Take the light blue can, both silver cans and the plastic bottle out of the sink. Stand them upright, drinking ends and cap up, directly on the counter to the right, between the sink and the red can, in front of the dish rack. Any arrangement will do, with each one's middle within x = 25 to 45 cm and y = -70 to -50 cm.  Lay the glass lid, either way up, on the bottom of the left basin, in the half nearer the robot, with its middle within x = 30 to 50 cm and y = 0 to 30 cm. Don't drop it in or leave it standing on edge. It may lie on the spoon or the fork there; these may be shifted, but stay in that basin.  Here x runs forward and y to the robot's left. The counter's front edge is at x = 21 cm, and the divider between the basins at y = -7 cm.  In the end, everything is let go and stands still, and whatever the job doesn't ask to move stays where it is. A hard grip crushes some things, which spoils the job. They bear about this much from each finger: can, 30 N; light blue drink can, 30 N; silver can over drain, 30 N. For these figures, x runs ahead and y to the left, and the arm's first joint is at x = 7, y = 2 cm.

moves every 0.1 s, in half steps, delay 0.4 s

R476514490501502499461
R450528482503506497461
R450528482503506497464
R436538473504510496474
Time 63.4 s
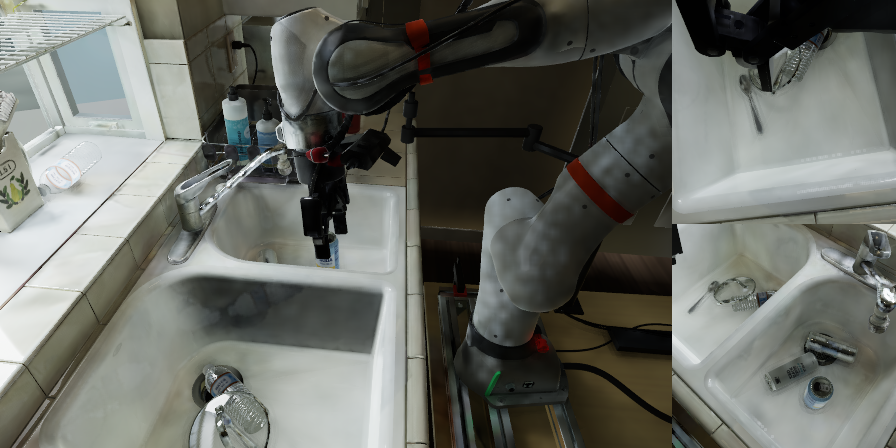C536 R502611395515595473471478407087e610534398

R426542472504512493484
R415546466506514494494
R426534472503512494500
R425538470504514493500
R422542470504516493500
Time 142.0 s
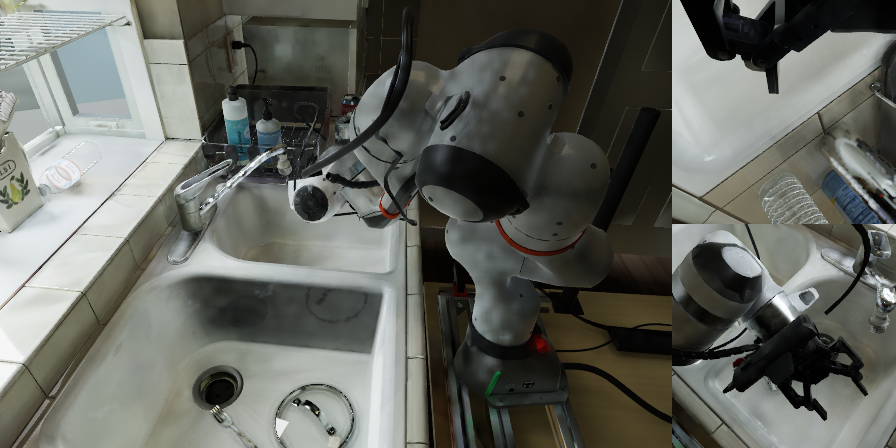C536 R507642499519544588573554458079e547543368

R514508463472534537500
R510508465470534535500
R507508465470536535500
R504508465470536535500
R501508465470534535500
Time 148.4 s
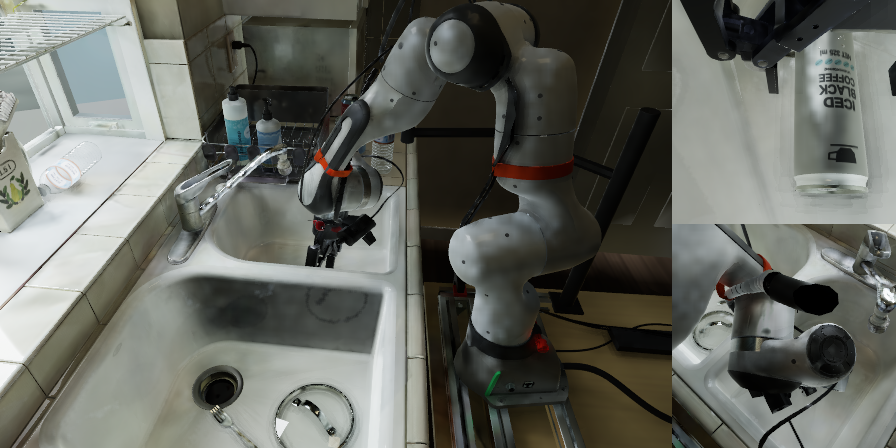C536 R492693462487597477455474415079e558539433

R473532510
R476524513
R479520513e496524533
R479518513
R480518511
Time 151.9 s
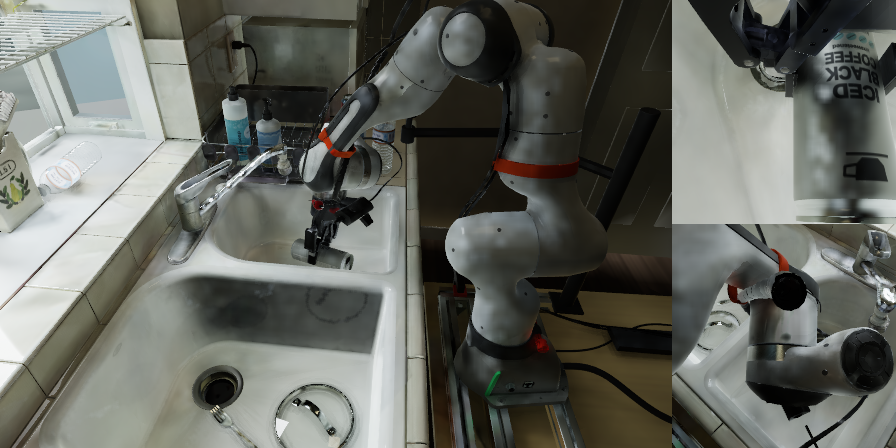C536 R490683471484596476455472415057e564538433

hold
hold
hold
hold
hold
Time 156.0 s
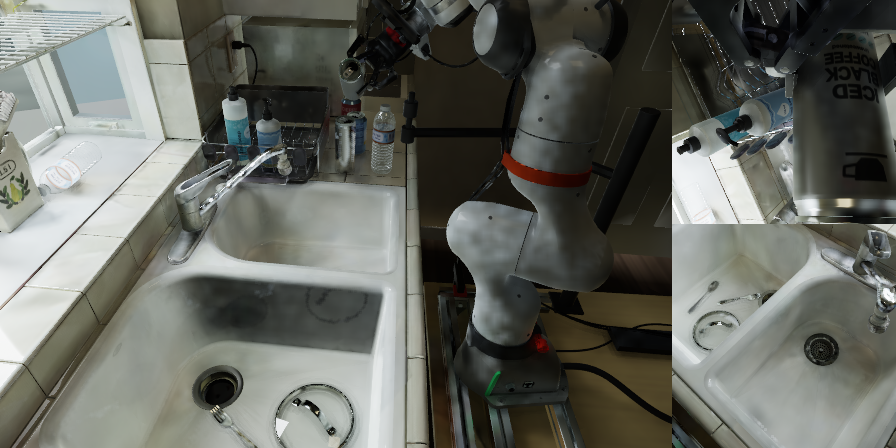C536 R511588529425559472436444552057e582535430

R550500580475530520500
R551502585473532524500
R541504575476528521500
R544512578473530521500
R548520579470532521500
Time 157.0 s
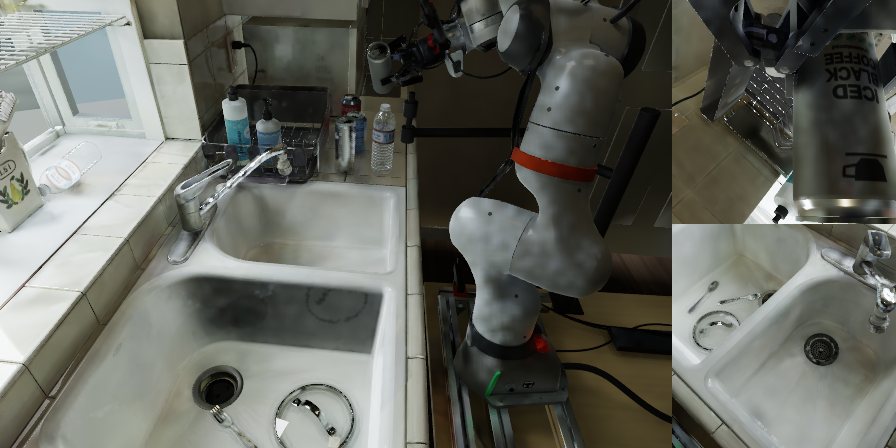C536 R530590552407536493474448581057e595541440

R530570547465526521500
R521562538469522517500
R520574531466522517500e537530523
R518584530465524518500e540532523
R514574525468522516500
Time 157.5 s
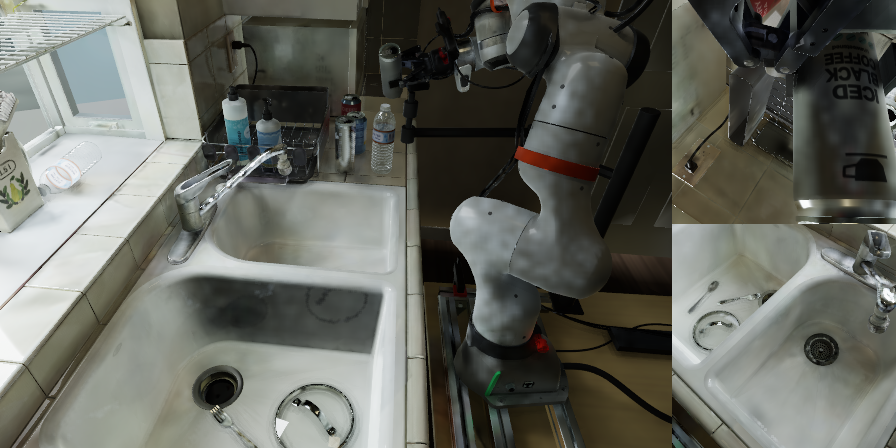C536 R537596561403524504493457590057e601545444

R510584518468522518500
R506592517465522518500
R503590514466520517500
R500598511465520516500
R500598508466518514500
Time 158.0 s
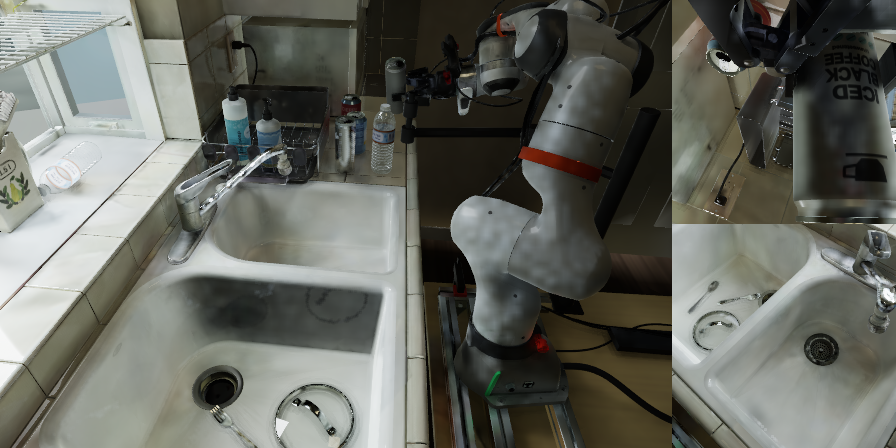C536 R540607566402516513508470595057e605549447

R499588507470516513500e531536523
R499582504472514511500e530534521
R497570503476512510500
R497560503479510510500
R496544501484508507500
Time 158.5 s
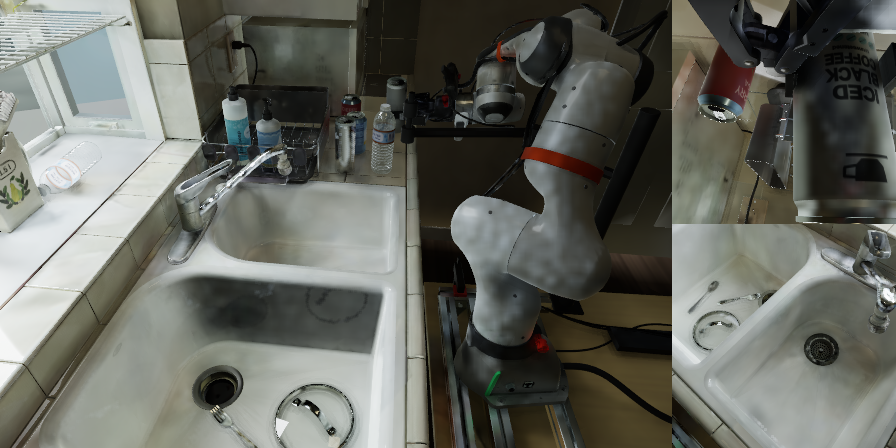C536 R542622568403510523521486597057e609553450

R494538503486506506500
R494536503489504503500
R496536501492502503500
R496534501492502503500
R493534501492502503500
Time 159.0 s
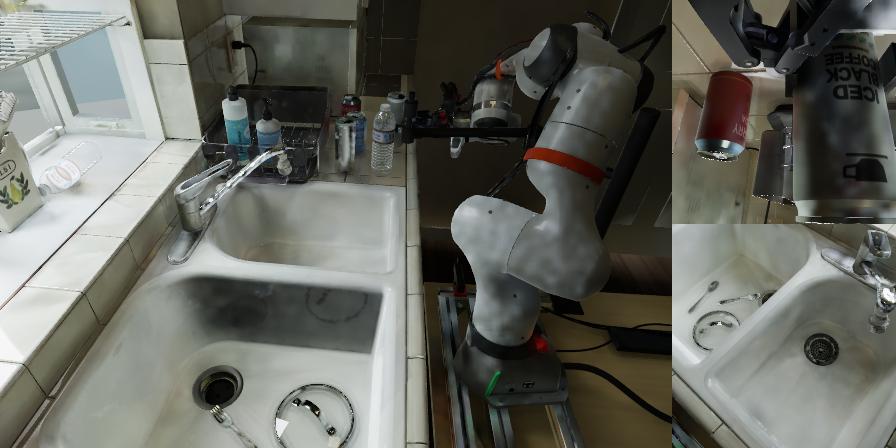C536 R542632568404508528528496596057e612557452

R493536501493500501500
R493538501494500503500
R493536501
R494532503
R494528503
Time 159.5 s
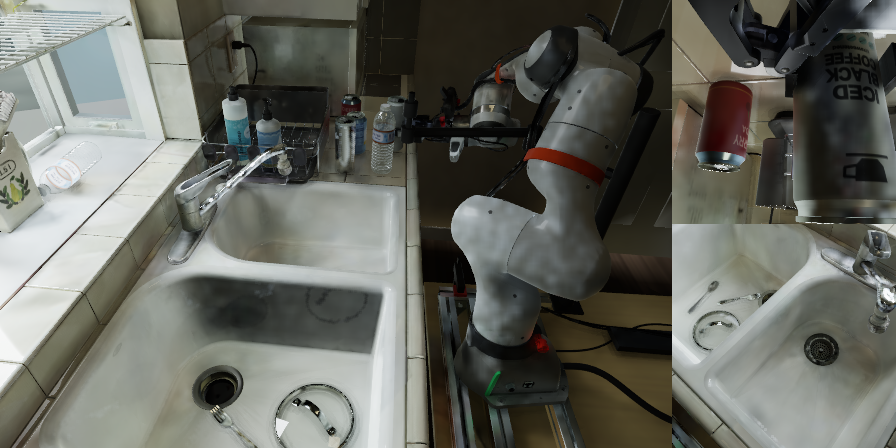C536 R542635568405508529529498596057e613558453

R494524503
R496522504
R496520504
R496518504
R494514503
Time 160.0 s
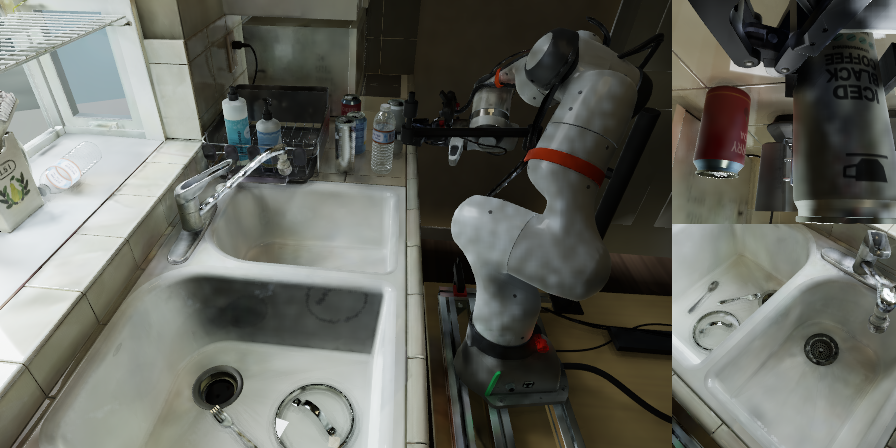C536 R542637568405507529529499596057e614559454

R496508504
R499504504
hold
hold
hold
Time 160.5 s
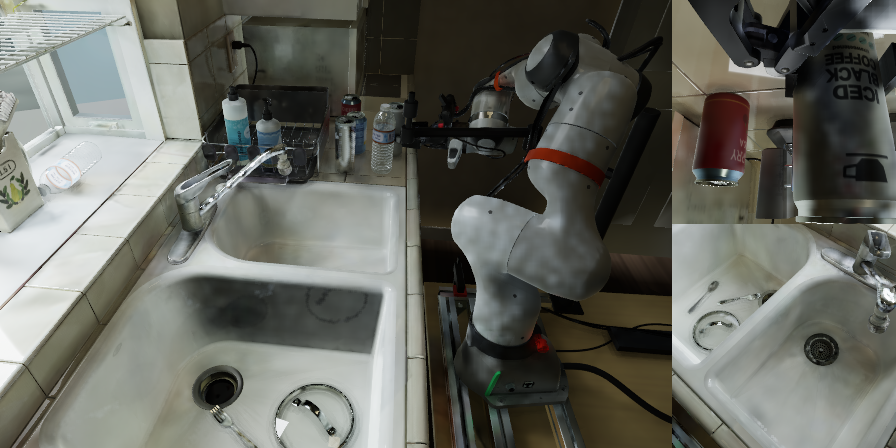C536 R541640568405507530530501595057e614561455

hold
hold
hold
hold
hold
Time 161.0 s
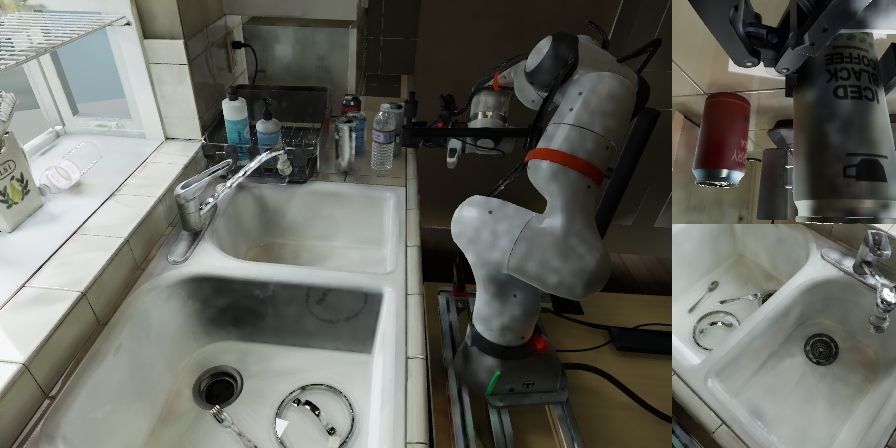C536 R541640568405508529529500596057e614561455

hold
hold
R499498499500500500514
R499498499500500500514
R499498499500500500511
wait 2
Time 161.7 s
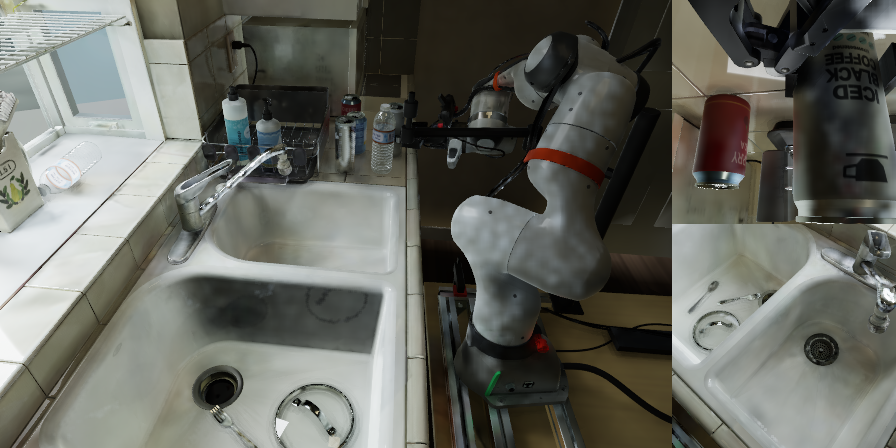C536 R541640568405508529529501596059e614561455

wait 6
R525496489
R549492479
R569486459
R575480445
R565482438
R547484433
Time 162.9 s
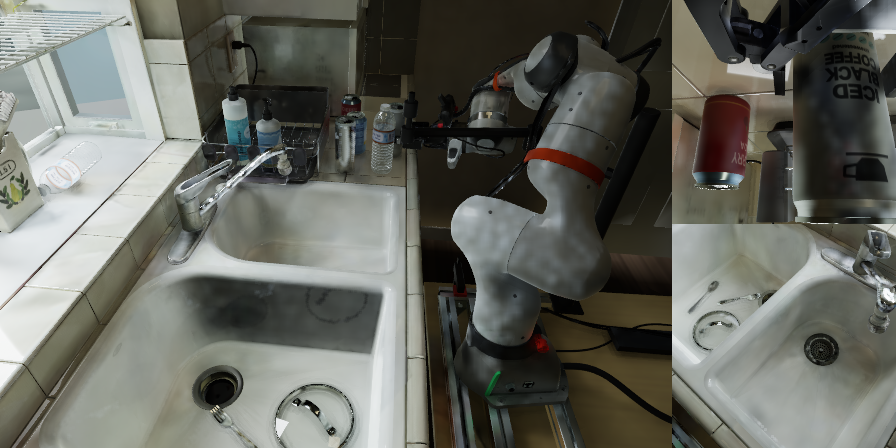C536 R543640568405508530530501596071e615561454

R530486433
R517488438
R511490443
R511492449
R510494453
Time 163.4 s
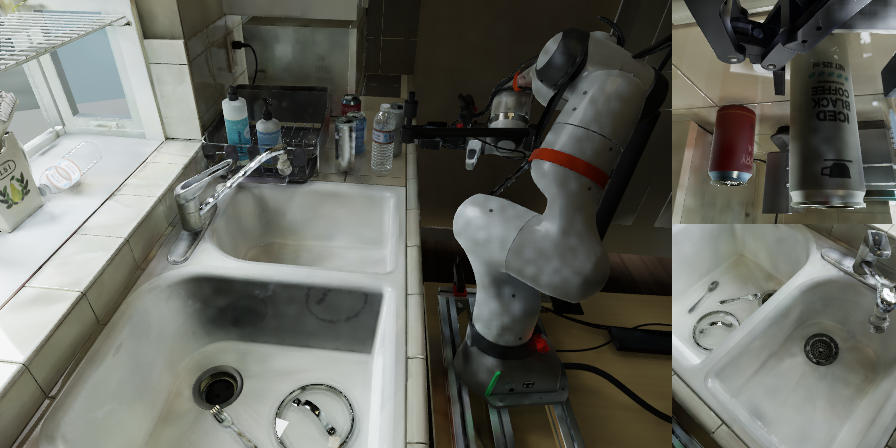C536 R554638563405507531531501595071e617558450

R510494456
R511494458
R510494459e506482472
R508494463e506484475
R504496467
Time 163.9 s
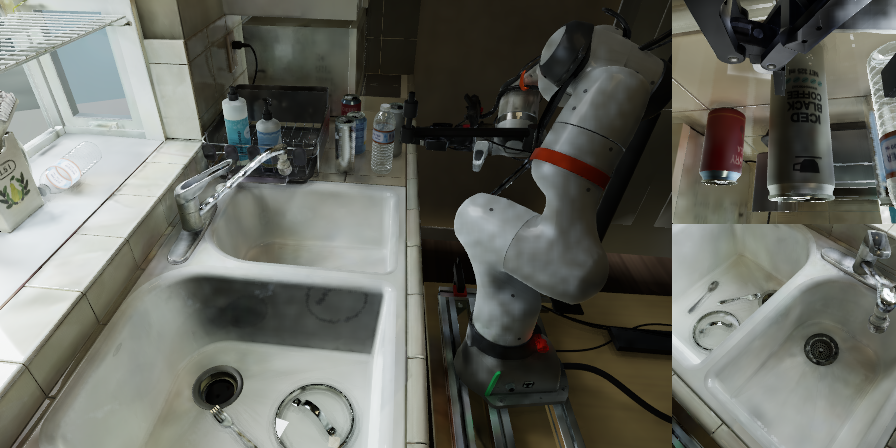C536 R557636557405508530530502595071e617554446

R499494473
R496496476
R494494477
R496494479
R499496482
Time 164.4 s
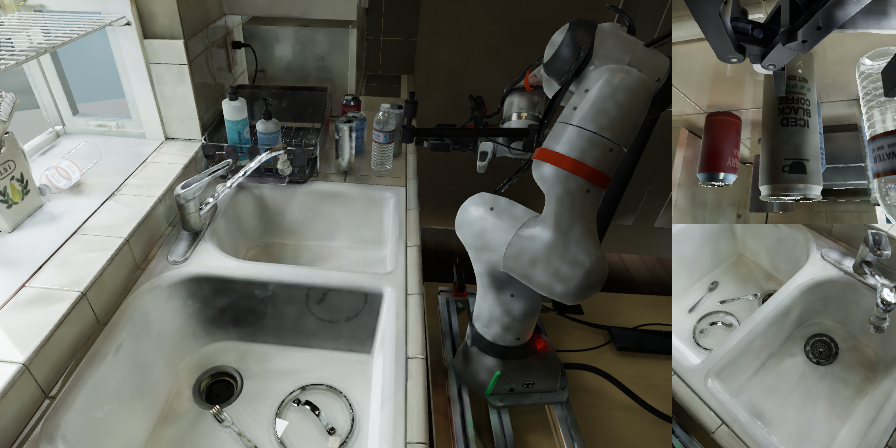C536 R559636555405508530530503595071e617553444

R500498486
R501498493
hold
hold
hold
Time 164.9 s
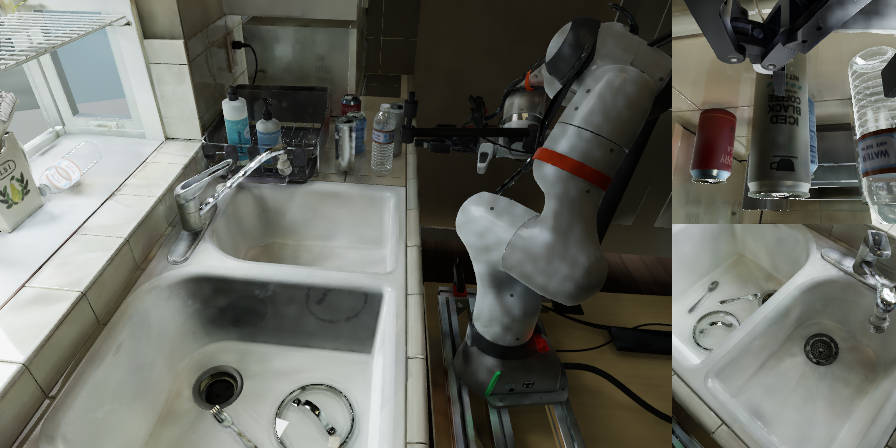C536 R558636553405508529529501596071e618552443

hold
hold
hold
hold
hold
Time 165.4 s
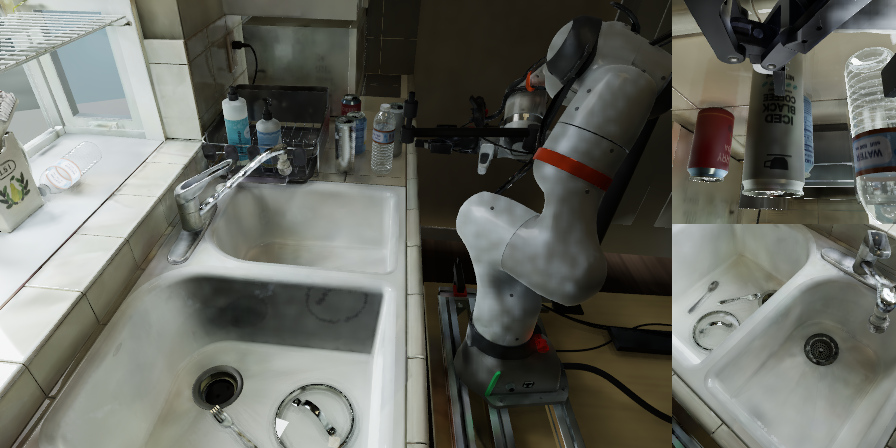C536 R559635552405508529529501596071e618551442

hold
hold
hold
hold
hold
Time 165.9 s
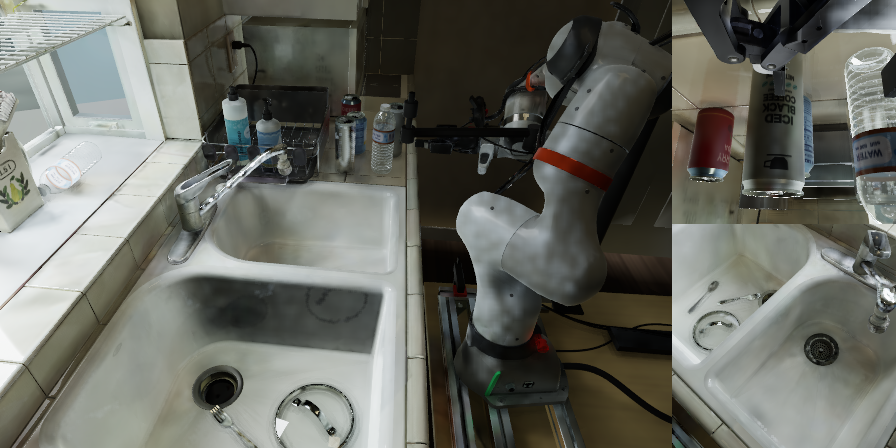C536 R558635552405508529529500596071e618551442

hold
hold
hold
hold
hold
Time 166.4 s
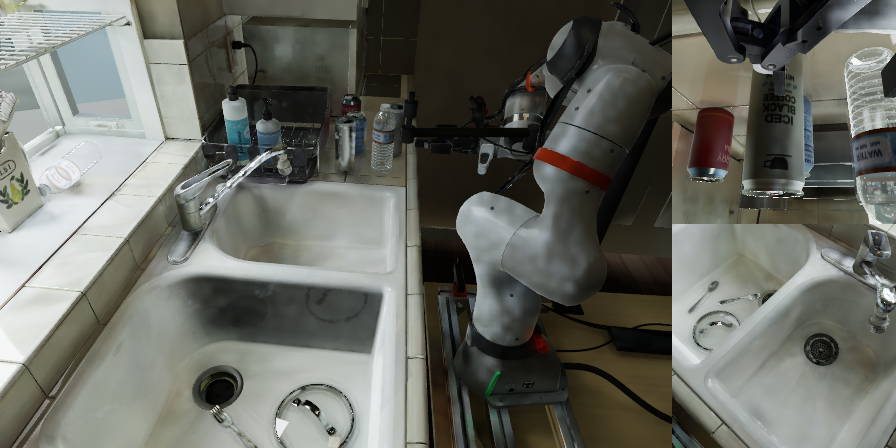C536 R558635552405508529529500596071e618551442

done
